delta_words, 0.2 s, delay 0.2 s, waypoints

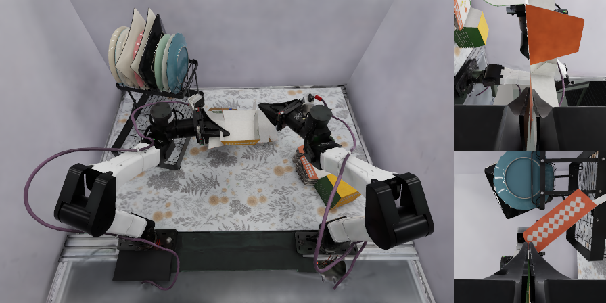R 106 564 512, -61 2 79, -2 100 -4, 0. L -17 562 405, 99 0 14, 0 -100 1, 2. Camera 849, -2 86 52, 100 2 0

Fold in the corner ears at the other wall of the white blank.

R left 2 down 2 near 4 tipnear 1 ccw 1 open 1 L left 1 down 1 away 5 tipnear 1 ccw 2 close 2
